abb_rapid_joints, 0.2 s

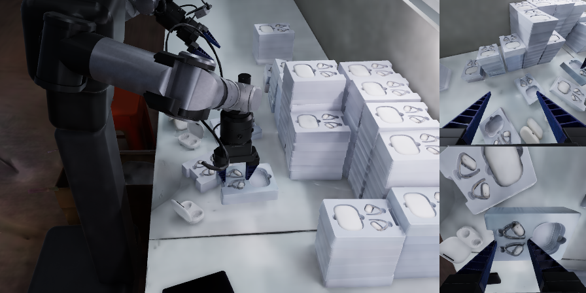R joints -84 -44 97 -87 -83 61 -121, 374 -146 79, -3 2 -100, 99 10 -2, 64. L joints 24 35 27 -143 56 59 97, 343 312 269, 79 -23 -57, -28 -96 -1, 103. Camera 266 -1056 935, 5 78 -62, 100 -7 0
T_ROB_R: MoveAbsJ [-83.5,-43.8,96.5,-86.6,-83.4,60.6,-120.5], vmax, fine, tool0;
T_ROB_R: g_MoveTo 64.5;
T_ROB_L: MoveAbsJ [24.3,35.2,26.9,-143.2,55.8,59.3,97.5], vmax, fine, tool0;
T_ROB_L: g_MoveTo 103.4;

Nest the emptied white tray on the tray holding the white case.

T_ROB_R: MoveAbsJ [-85.8,-37.9,96.1,-96.0,-80.7,62.6,-125.7], vmax, fine, tool0;
T_ROB_R: g_MoveTo 53.6;
